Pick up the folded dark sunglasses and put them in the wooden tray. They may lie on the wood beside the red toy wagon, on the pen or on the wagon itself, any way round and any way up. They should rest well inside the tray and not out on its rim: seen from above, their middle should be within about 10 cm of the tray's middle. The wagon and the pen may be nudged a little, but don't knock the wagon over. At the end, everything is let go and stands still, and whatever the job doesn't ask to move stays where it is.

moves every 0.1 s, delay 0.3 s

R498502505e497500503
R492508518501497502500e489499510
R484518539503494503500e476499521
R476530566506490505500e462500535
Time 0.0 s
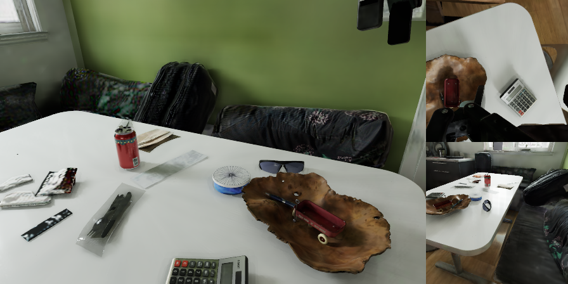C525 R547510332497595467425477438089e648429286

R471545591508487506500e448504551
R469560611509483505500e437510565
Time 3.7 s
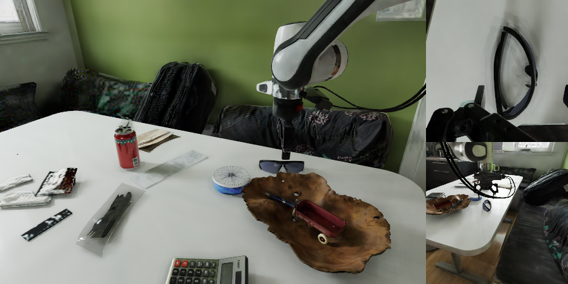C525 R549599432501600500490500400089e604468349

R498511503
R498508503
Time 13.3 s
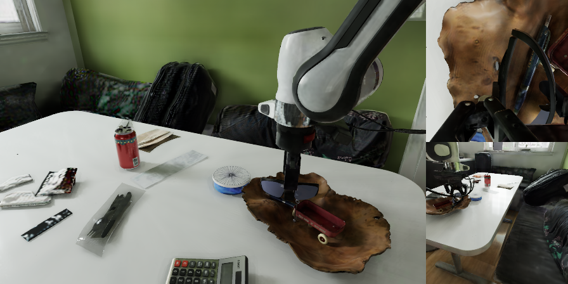C525 R541598387501600500475500403059e603451330

R494502506
R494502506
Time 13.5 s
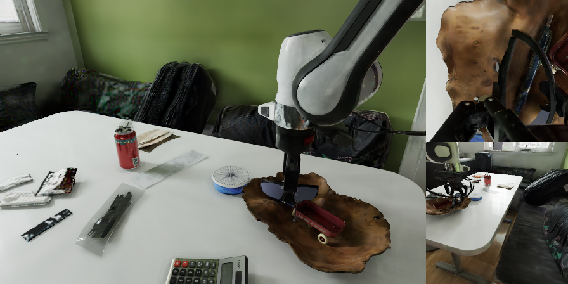C525 R541599387501600500475500403059e603452330

R495502505
R497502503
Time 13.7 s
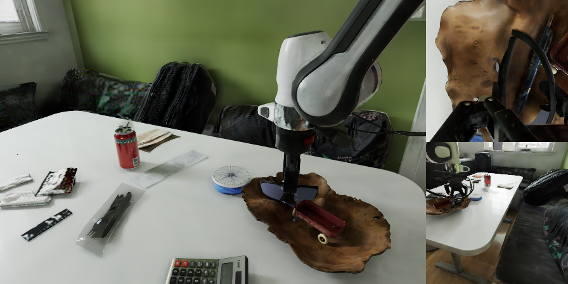C525 R541599387501600500475500403059e602452330

R499502502
hold
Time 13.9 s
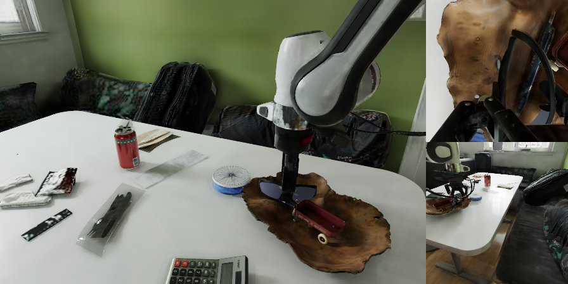C525 R540599388501600500475501403059e602452331

hold
hold
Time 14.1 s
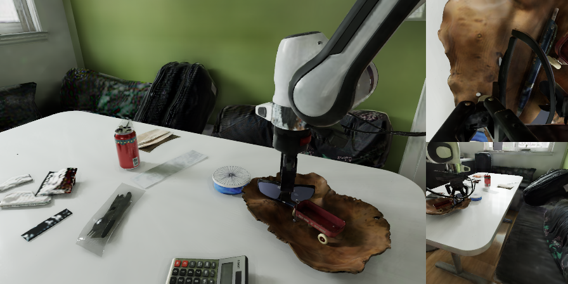C525 R540599388501600500476501403059e602453331

hold
hold
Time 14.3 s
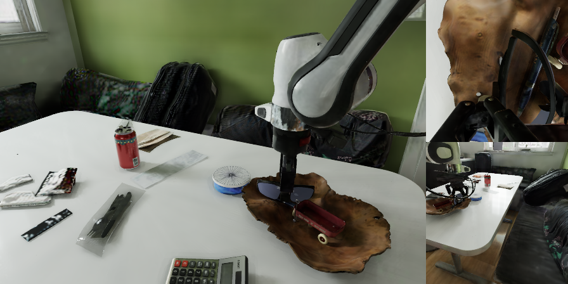C525 R540600388501600500476501403059e601453331

R500499499500500500514
R500499498500500500514
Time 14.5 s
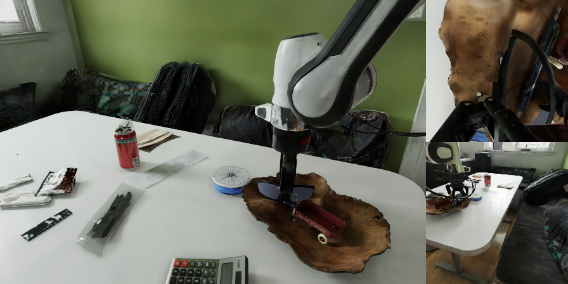C525 R540600389501600500476501403059e601453331

R500499498500500500514
R500499498500500500507
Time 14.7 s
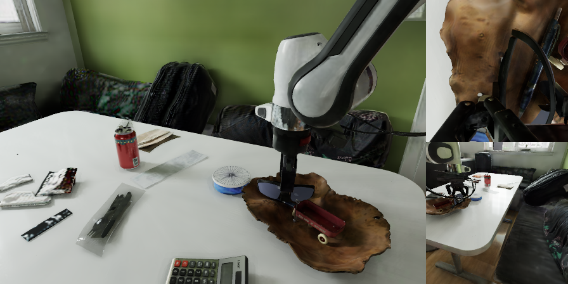C525 R540600389501600500476501403059e602453331

R500499498
R500499498
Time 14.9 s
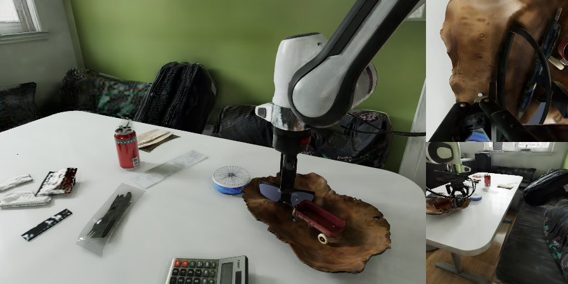C525 R540600389501600500476501403073e602453331

R500499498
R500499498
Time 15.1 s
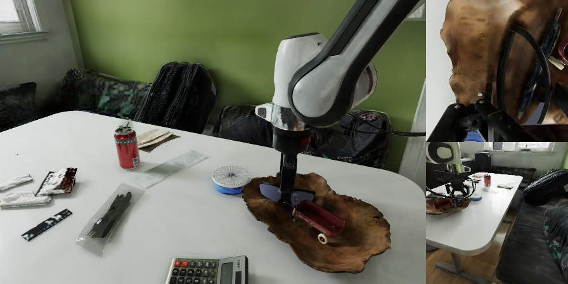C525 R540600389501600500476501403073e602453331

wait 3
R500485499
R501470499
R501447499500500500516
R504428496499500499516
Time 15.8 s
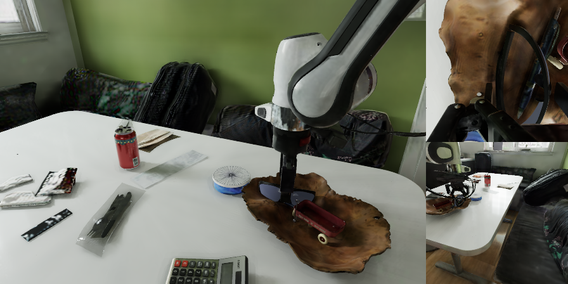C525 R540599389500600500476501403073e602453331

R506441494499500498512
R508460493
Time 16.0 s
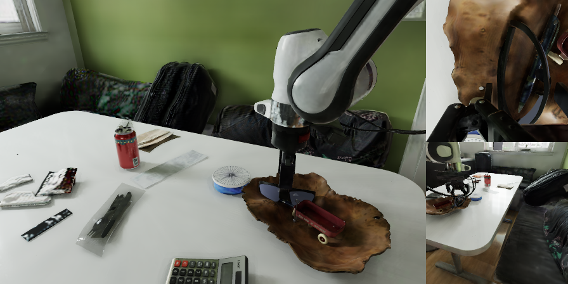C525 R538595390499600501476501403076e604450329

R510483492
R510499493498500498500
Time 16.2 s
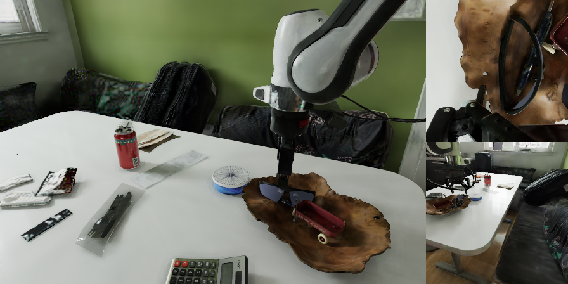C525 R537584390499600502476501403089e607447326

R509504494498501497500
R508503496
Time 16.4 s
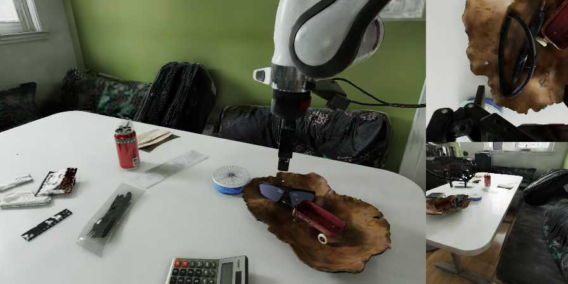C525 R537579390498600502476502403088e609444324

R505501498
R503500500
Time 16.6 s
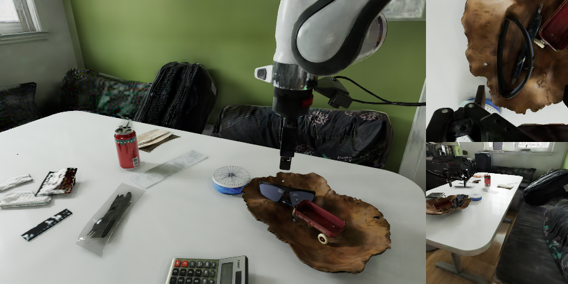C525 R539580389499600501476501403088e610444324

R502499501
R501499502
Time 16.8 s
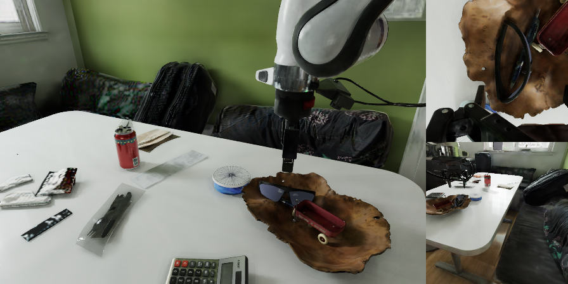C525 R539580388500600500476500403088e610444324

R500499502
hold
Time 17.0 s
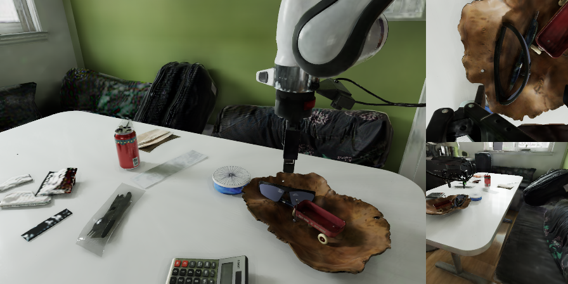C525 R540580388501600500476500403088e610444324

hold
R499499501
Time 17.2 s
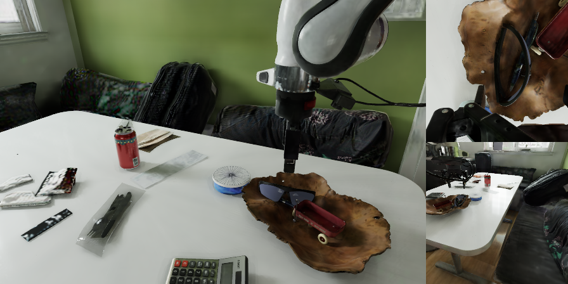C525 R540580388501600500476500403088e610444324

R498499500
R498499500
